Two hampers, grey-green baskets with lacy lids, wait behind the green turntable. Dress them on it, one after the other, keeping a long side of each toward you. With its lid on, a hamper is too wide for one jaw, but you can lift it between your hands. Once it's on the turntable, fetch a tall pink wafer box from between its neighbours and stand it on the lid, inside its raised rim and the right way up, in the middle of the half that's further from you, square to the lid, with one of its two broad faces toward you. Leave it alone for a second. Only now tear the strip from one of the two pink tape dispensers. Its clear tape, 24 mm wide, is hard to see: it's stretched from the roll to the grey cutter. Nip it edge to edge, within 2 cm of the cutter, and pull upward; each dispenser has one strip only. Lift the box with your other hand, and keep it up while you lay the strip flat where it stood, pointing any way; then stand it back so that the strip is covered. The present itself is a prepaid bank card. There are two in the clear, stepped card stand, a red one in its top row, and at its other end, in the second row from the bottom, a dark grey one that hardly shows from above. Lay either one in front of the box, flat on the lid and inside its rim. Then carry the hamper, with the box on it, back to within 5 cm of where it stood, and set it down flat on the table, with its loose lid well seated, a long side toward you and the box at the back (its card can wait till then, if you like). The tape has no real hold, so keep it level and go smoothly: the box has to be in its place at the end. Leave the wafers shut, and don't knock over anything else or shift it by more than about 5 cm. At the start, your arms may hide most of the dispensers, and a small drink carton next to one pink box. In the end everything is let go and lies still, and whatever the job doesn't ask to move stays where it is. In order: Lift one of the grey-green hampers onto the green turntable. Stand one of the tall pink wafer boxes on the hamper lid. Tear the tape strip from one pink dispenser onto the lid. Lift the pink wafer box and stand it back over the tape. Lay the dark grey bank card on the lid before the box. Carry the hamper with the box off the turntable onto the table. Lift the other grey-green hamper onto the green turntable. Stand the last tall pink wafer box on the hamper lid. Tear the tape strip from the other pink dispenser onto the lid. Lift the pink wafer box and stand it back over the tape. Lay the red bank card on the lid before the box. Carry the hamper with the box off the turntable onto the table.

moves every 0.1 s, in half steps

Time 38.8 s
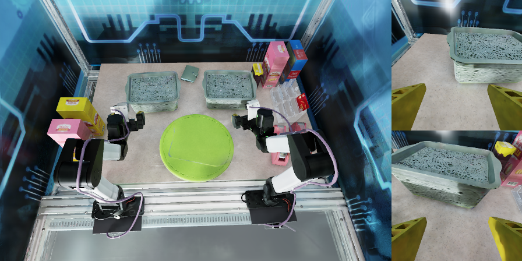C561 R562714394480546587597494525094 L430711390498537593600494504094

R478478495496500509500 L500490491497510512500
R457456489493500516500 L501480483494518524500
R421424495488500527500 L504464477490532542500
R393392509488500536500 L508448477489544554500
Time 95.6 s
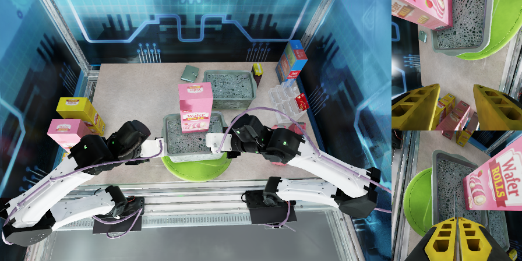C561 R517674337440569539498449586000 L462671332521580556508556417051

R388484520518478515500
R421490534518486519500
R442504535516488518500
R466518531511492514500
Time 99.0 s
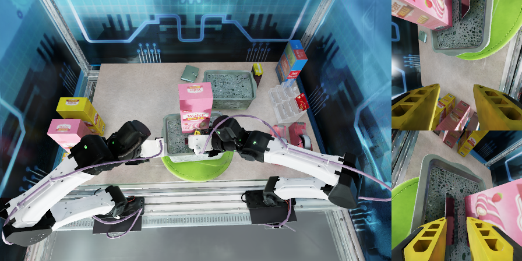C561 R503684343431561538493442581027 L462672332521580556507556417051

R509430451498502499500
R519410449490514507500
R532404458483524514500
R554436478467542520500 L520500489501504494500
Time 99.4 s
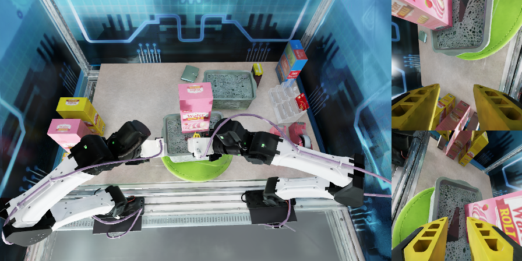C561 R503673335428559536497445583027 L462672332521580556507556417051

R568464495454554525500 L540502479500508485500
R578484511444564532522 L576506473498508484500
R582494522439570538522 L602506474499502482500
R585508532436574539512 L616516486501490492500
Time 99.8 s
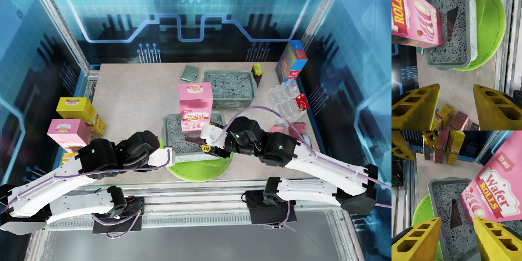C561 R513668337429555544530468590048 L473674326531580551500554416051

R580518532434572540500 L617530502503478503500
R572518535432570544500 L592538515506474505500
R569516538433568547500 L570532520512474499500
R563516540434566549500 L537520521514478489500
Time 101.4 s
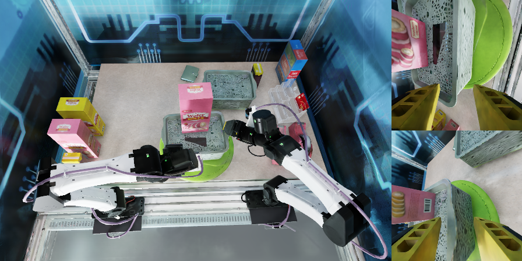C561 R536689359443558559574567505048 L489687327521580556508556417051

R499486506504504506500
R501490503
R501492503
R502494501
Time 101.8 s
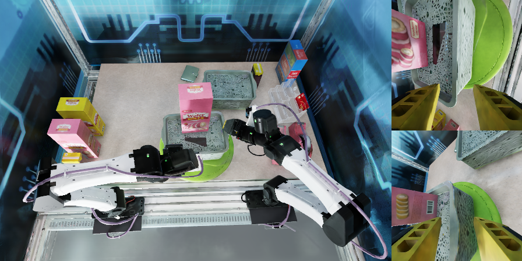C561 R536688360443557559573568505048 L489687327521580556508556417051

R502496501
R502496501
hold
hold
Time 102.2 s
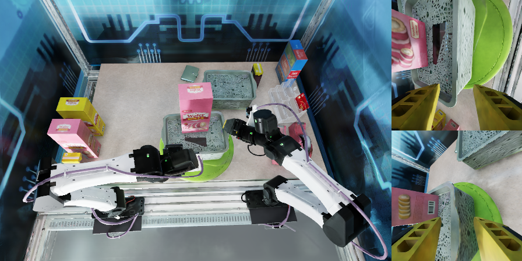C561 R536688360443556560572569505048 L489687327521580556508556417051

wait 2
R494508499 L500510504
R488518497 L500520509
R479532497 L499534517
R473538497 L504540521
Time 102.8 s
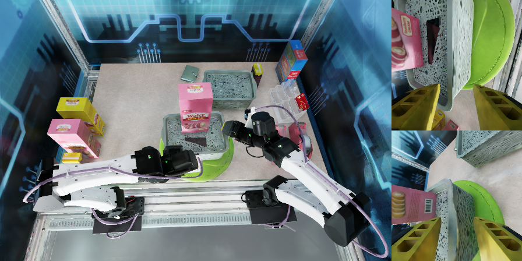C561 R535690359442556559572569505048 L489690327520580556507556417051

R473536501 L505536524
R476530505 L511530520500504496500
R486516507 L514516513500506496500
R492506507 L515506507498506495500
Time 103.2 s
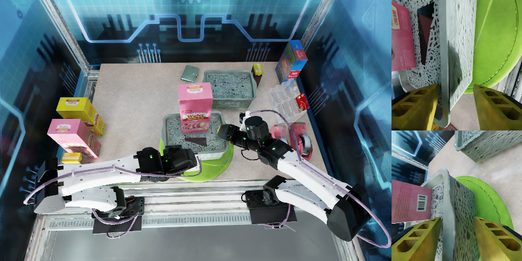C561 R531695358442555559572569506048 L488696331519580557508557418051

R495506506500502500481 L513502506497506497480
R494506504499502497481 L510502507497504497479
R492508503499502497475 L506504505496504498469
R494512499498502495485 L503508503494504499479
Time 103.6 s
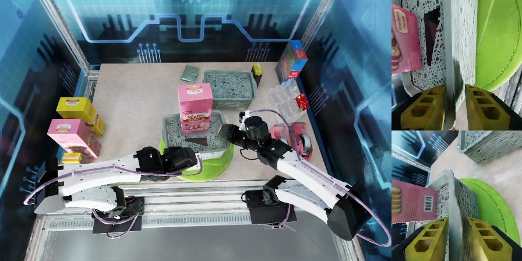C561 R530694359441553561571570507025 L489696332520579558508558419025

R498516499496502494475 L503506503496504500475
R496516498494500495475 L504506502494504499477
R497516497493500497476 L504506500494504499477
R497516497493500497490 L504506500495504498477
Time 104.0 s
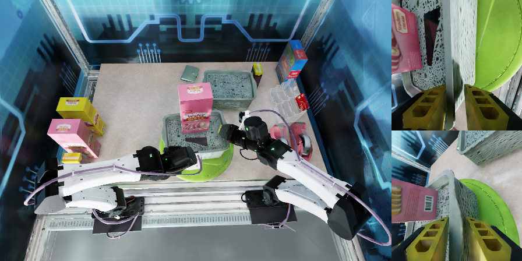C561 R530694359442553562571570507024 L489696332520579558507558419024

R497510497 L504506500495502498490
R498492499498500495490 L508486501495502496490
R499472502502500490490 L513468501495500491490
R498452505505500494490 L515448505500500489490
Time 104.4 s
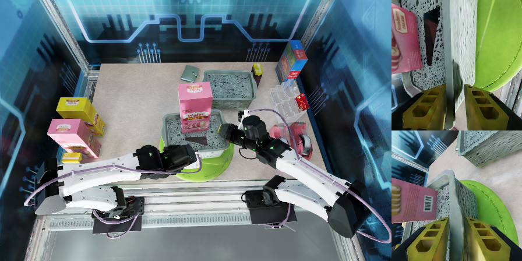C561 R530694360445555562574567506023 L488695333520580557507557418024

R497436507507500499490 L520430509504498486490
R493414510512500508478 L519408515510498483490
R486388516516498514479 L516390523515496481490
R474374528519498515480 L505382533515494481490
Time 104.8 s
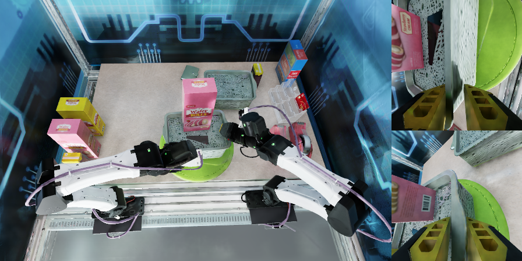C561 R531691360449561561578563503020 L489689333521581555506555417023

R463362538522496519481 L495380546517492481490
R450364552524496520481 L484382561517494481490
R442370561524496520481 L475386570518496480490
R430380578523496521490 L463396587521496479490
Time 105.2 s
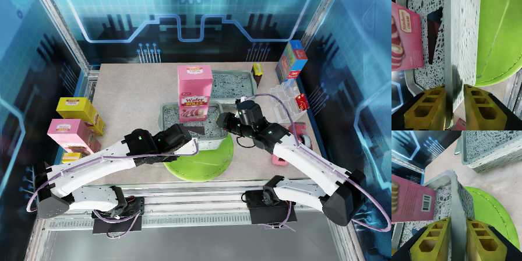C561 R528684365450562561578562502019 L485683339519582555506555416022

R419388586525496522490 L456402598525498478490
R412398598527496523490 L448410610529500480490
R407400605529496524490 L441410621532500482490
R404398610531496523490 L439410626536500483490
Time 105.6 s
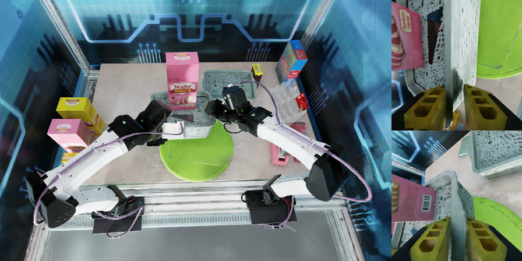C561 R516683379450563559578562500019 L473681353520583552506552415022

R405398613531496523490 L440410629538502484490
R410400613530496522490 L442412634540502485490
R413402614530498522490 L445412637539504487490
R413398614530498522490 L444410639540504489490
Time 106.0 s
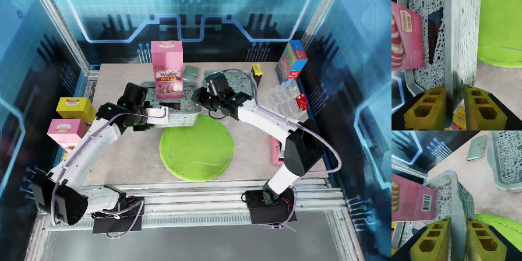C561 R503684394449563559578562500019 L460682368520583552506552415022

R412394616531498523490 L443406641541506492490
R414392617531498523490 L440406642541506492490
R416394613530498520490 L439410639540506494490
R421402607527498519490 L444418633538506493490
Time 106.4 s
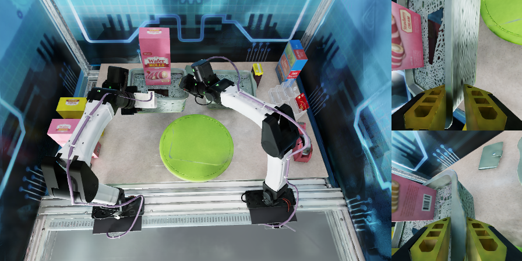C561 R491683408449560561577564502019 L448681383520582554504555416022

R426408601525498518490 L448424626536506494490
R436424589525498518490 L456438616534506493490
R441434581523498517490 L463450606531506494490
R452452568522498519490 L473466593532506492490
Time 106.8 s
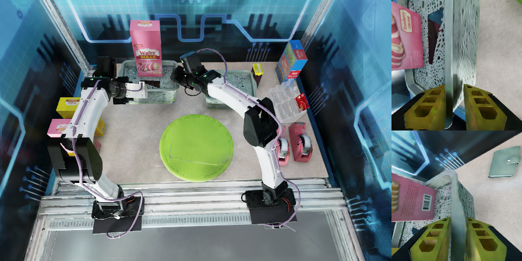C561 R481686423449559562577564502019 L437684397520581555503556417022

R457460562522498519490 L478476587534506493490
R465470552524498520490 L489486578534504493490
R467476549526496520490 L493494574537504495490
R471482544526496520490 L497498569537504495490
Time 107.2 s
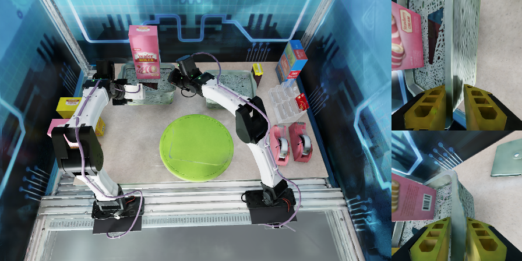C561 R477696427449560562577563502019 L434694402521581555503556417022

R473484540526496520490 L500500568537504495490
R475478535526496520490 L503492567537504495490
R474470532525496522490 L505484566537504495490
R479472528521496521490 L506486555530504496490
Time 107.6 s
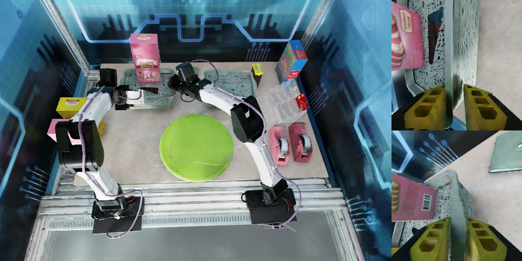C561 R477705428450560563578563502019 L433704403521580555503556417022

R480478524519496517490 L506492545526502496490
R484476521515496516490 L505492533520500496490
R485476518511496514490 L504492526512500497490
R489474515509496513490 L503490519508500497490
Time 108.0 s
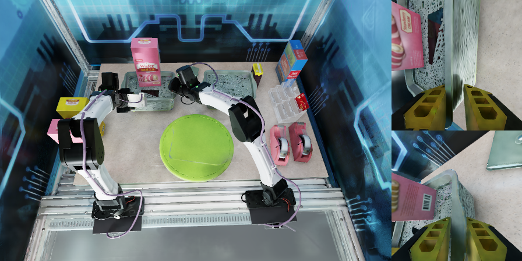C561 R477710428450560562578562502019 L433708403522580555504556417022

R492486512507496510490 L502500510502498496490
R494496508503496508490 L502512501496498498490
R497508503499496506490 L502524490490498498490
R498508504499496506521 L501524487490498498519
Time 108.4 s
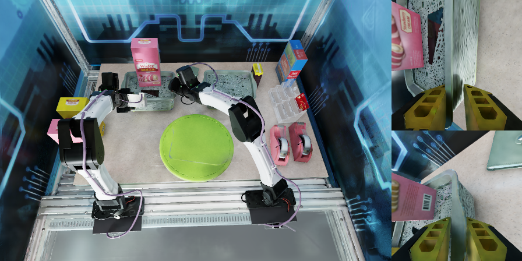C561 R477710428450560563578562502020 L433708403522581555504556417023

R501508503499496506521 L502522486490498498519
R503500503499496506540 L501512483490498498539
R507490503501496503523 L503496484493498497524
R508484506504498502513 L503496484495498498512
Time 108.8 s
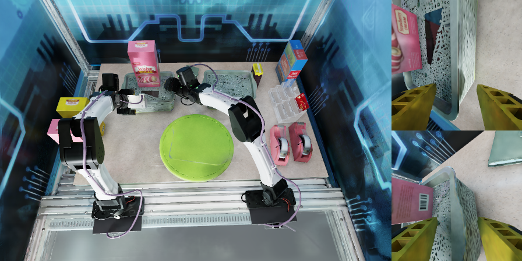C561 R476711428448560561577564502060 L433710403522581554504555416062

R507484508 L503496484495498498500
R509484509 L503496484495498498500
R507484508 L504494486495498498500
R507484508 L504494486495498498500
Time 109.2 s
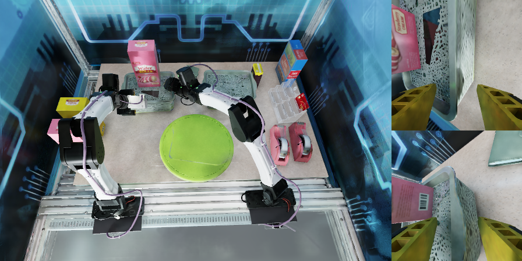C561 R476711428448560561577564502061 L433710402522582554504554416062

R507484508 L503494488
R507484508 L502490490
R507486508 L502488495
R505486504 L503486499
